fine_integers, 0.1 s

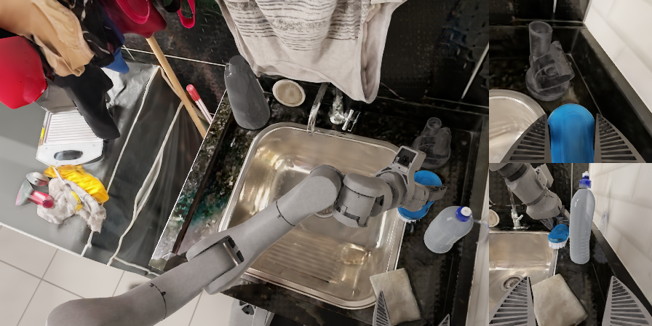R 288 -271 286, 91 -3 -41, -2 -100 2, 118. L 586 -253 256, 52 -41 -75, -35 -90 24, 70. Camera 167 -145 1197, 33 33 -88, 34 -92 -21
28799,-27099,28576,26096,-138,16929,11827,58593,-25296,25624,26260,-3772,8641,6978

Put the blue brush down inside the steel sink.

28799,-27099,28576,26096,-138,16929,11827,58438,-24268,25614,26206,-3690,8716,6442
